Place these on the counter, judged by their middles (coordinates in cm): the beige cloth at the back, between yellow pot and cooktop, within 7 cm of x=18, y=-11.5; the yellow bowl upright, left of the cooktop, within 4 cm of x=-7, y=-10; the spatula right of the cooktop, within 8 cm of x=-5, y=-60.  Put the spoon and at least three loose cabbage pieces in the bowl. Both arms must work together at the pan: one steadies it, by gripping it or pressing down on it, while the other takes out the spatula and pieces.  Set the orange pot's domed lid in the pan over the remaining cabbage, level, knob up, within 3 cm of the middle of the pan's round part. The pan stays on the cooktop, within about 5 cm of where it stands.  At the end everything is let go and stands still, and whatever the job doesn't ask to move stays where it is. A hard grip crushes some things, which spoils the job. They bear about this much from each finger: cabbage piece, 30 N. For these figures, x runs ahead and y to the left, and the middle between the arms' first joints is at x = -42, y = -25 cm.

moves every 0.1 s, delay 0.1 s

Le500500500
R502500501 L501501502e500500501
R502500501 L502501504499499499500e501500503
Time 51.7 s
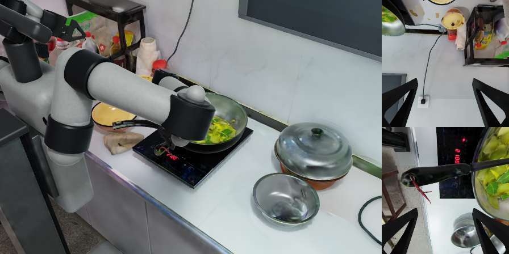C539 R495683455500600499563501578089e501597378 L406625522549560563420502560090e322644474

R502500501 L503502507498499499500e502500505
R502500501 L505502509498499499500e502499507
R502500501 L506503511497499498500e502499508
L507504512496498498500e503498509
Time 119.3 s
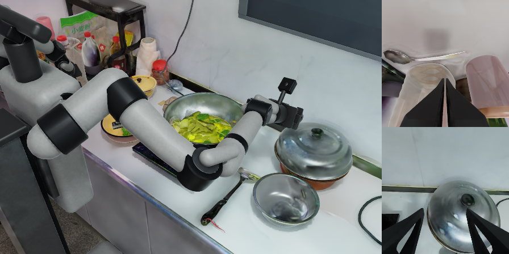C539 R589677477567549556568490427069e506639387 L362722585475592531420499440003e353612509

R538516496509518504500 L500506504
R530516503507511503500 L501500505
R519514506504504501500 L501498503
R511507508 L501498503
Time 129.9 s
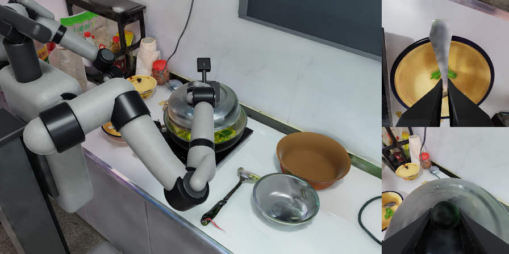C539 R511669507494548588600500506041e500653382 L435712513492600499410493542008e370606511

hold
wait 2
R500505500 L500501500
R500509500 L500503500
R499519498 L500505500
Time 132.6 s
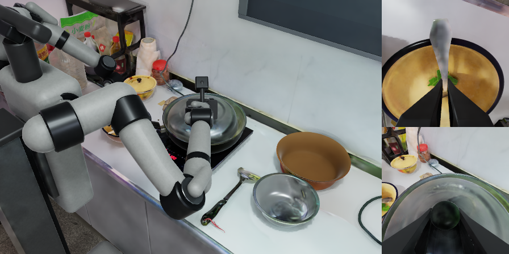C539 R510684504495547588600500506043e498654377 L434719513492600499410493542010e372610512

R499500500500499500522 L499500500500500500514
R500499501500500500505
hold
hold
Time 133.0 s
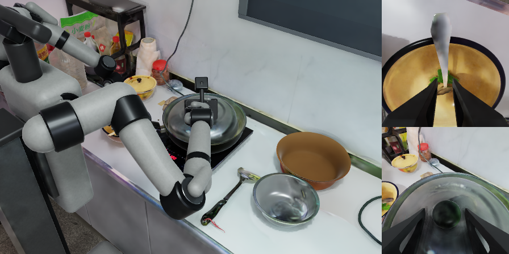C539 R509685504494547588600500506065e498653377 L434719513492600499410493542024e372610512

hold
R501495495 L499495500
R501491490 L500490500
R502483480 L501478500
R501478472 L502467502
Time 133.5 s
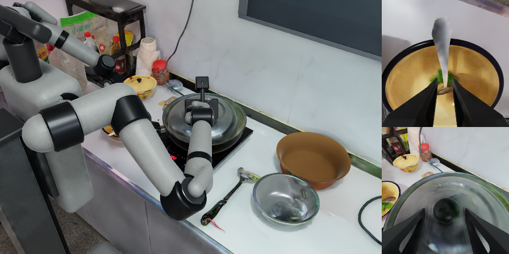C539 R509681500493547588600502507065e499648373 L434716512492600498410494542024e371607511

R502472471e510445472 L503461503
R500472472e510433476 L503459504
R500478480 L504458504
R494492486 L503458504
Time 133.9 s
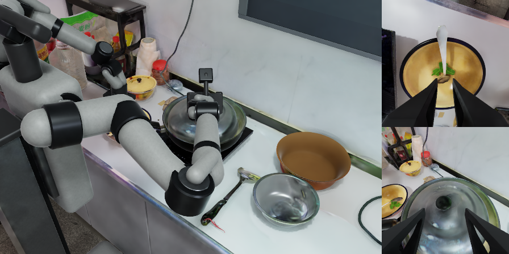C539 R512665491496545589600498506065e501634364 L435701512492600498410494542024e367600509

R492507490497500503500 L502467503
R497505497 L502476503
R498500501 L501488501
R498499501 L501493501
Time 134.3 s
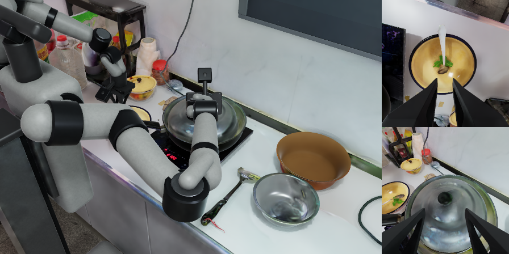C539 R511667488495548588600501505065e500634362 L435693513492600499409493542024e365595507

R499497501 L501496500
R499497501 L501496500
L501496500
L501496501
L501496501
L501498500
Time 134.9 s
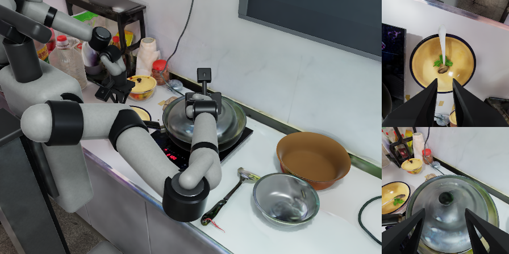C539 R510667489494548588600501506065e500634362 L435692513492600499410493542024e365594507

hold
hold
hold
hold
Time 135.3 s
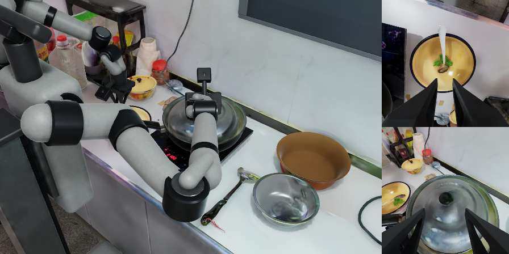C539 R510667489494548588600501506065e500634362 L435692513492600499410493542024e365594507

hold
hold
hold
hold
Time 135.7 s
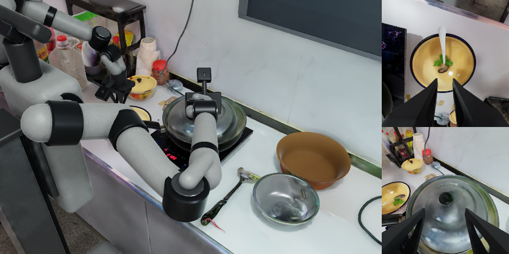C539 R510667489494548588600501506065e500634362 L435692513492600499410493542024e365594507

hold
hold
hold
hold
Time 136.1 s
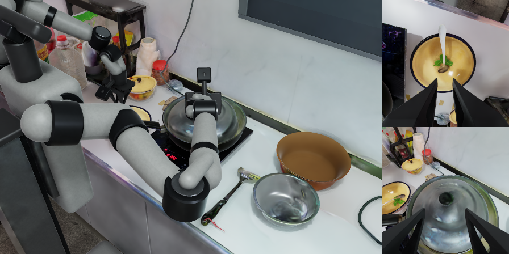C539 R510667489494548588600501506065e500634362 L435692513492600499410493542024e365594507

done
